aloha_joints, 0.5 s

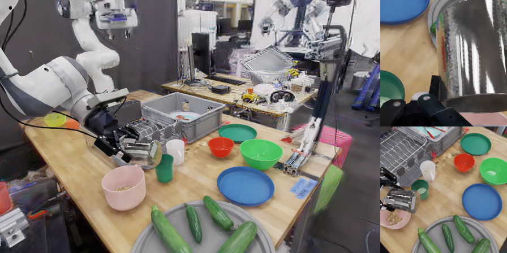R joints 31 4 -6 -154 -78 127 -39, 415 7 171, 40 -69 -60, -81 -57 13, 72. Camera 245 -522 506, 51 74 -43, 81 -58 -4
[0.535, 0.068, -0.113, -2.686, -1.367, 2.214, -0.678, 0.81]

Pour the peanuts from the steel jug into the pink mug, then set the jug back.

[0.387, -0.024, -0.272, -2.635, -1.008, 2.612, -1.072, 0.36]
